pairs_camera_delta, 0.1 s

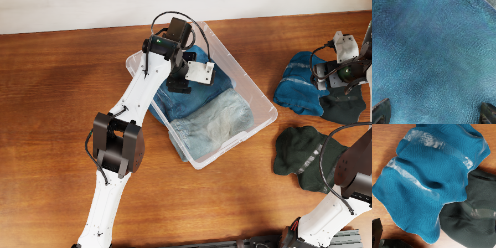R 396 -129 850, -7 1 100, 98 -16 7, 95. L 10 -138 945, 32 15 93, -17 98 -10, 74. Camera 903, 0 -35 -94

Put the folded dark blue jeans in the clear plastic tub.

R: position x=+0 y=+0 z=+0 rotation rx=-0.1 ry=+0.0 rz=-0.1 | L: position x=+0 y=-2 z=-5 rotation rx=-0.1 ry=+0.0 rz=+0.2 grip=-1
